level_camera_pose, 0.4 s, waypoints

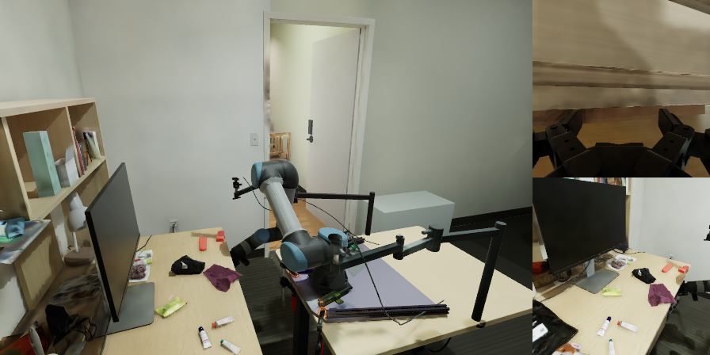R -254 905 1338, -77 28 -58, 60 0 -80, 85. Camera 813, 0 30 95, 100 0 0
R436726584423528442560500420085

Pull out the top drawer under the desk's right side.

R439726585424532443560500420085
